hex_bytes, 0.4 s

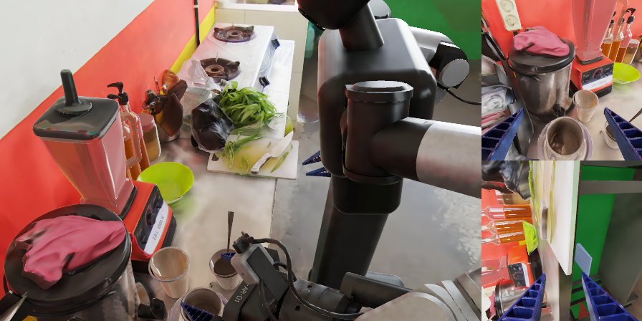R 211 796 902, -94 35 3, 35 94 -1, 46. L -58 520 322, -81 28 52, 54 1 84, 103. Camera 823, -1 64 76, 100 1 0

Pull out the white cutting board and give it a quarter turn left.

80B802A2AA9B7EE7F3AAC800800800800800800000
